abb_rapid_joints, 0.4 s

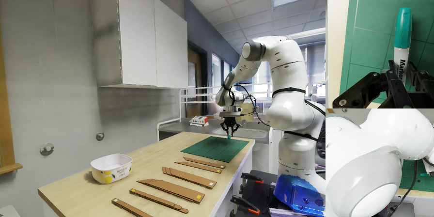R joints -32 11 -18 -127 4 137 29, 348 -420 67, -1 1 -100, 99 12 -1, 20. Camera 49 797 362, 60 -80 -7, -80 -60 -4
MoveAbsJ [-32.3,11.1,-18.3,-127.2,4.1,137.4,29.4], vmax, fine, tool0;
g_MoveTo 20.4;

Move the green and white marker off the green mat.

MoveAbsJ [-31.4,14.4,-16.0,-122.3,5.2,136.2,23.9], vmax, fine, tool0;
g_MoveTo 0.0;
